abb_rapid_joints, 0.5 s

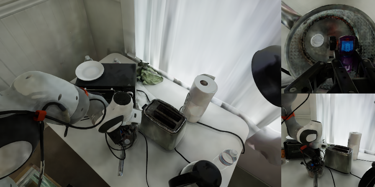R joints -7 11 0 -144 14 157 0, 469 -44 77, 4 11 -99, 31 94 11, 27. Camera 178 -328 913, 53 31 -79, 51 -86 0
MoveAbsJ [-7.1,11.3,0.2,-143.6,13.8,156.9,-0.4], vmax, fine, tool0;
g_MoveTo 26.7;

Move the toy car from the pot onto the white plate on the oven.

MoveAbsJ [-3.2,-3.6,1.9,-136.5,6.8,134.3,4.7], vmax, fine, tool0;
g_MoveTo 0.2;
